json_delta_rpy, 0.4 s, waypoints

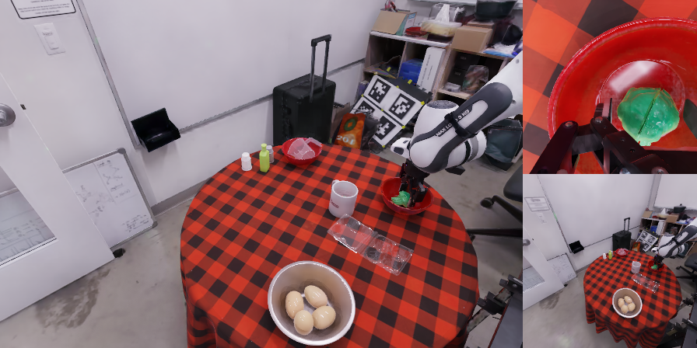R 514 -324 32, 0 0 -100, -72 70 0, 69. Camera 313 486 719, 59 -50 -63, -67 -74 -4

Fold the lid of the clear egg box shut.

{"arm": {"position": {"x": -14.4, "y": 24.3, "z": 93.9}, "rotation": {"roll": 0.1, "pitch": -0.3, "yaw": -2.5}}}
